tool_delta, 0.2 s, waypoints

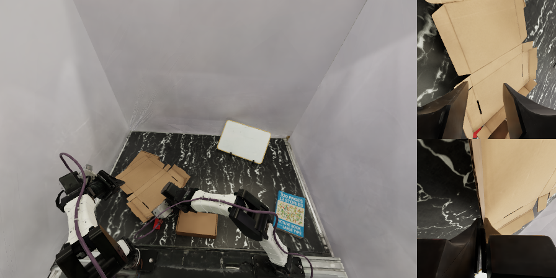R -141 835 387, -44 81 39, -61 -59 53, 2. L -397 734 380, 9 64 76, 64 -62 45, 43. Camera 887, 2 73 68, 100 -3 0

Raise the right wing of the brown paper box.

R480470484510500500499 L497484507488514479501
